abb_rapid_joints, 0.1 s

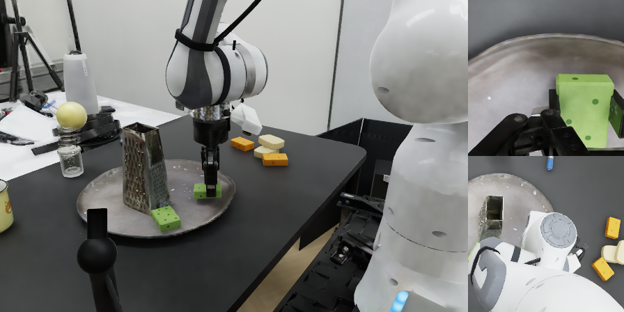R joints -18 19 2 -144 3 163 -56, 439 -131 34, -1 0 -100, -60 80 1, 42. Camera -17 438 427, 52 -75 -40, -82 -57 1
MoveAbsJ [-17.9,19.5,1.5,-144.0,2.7,163.2,-55.9], vmax, fine, tool0;
g_MoveTo 42.2;

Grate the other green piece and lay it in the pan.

MoveAbsJ [-17.6,22.2,1.4,-142.7,3.5,165.3,-54.6], vmax, fine, tool0;
g_MoveTo 2.6;
